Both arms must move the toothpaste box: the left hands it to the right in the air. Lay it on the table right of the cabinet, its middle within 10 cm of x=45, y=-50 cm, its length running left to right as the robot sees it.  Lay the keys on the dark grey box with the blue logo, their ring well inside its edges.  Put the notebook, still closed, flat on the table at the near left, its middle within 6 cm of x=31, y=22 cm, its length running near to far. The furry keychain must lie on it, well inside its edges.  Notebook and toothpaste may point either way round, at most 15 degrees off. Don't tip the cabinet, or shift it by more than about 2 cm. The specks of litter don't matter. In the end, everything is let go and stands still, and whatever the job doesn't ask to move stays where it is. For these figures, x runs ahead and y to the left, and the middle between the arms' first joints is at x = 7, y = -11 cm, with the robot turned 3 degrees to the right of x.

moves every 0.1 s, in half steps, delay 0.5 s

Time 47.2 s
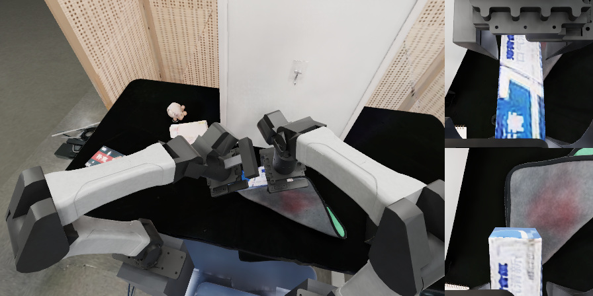C551 R533655343513596527513525404072 L504654340552581527512524404052

R503508505499500496471 L505498503
R505506503 L504498501
R507502503 L504498501
R507500503 L505498503
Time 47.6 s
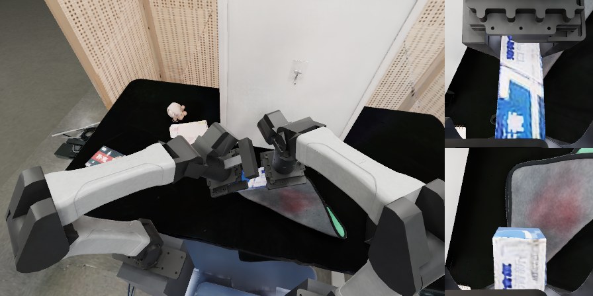C551 R532655344512596527513525404051 L503654340551582527512524404052

R506500501 L505498503
R506500501 L505498503
R506500501 L504498501
R506500501 L504498501
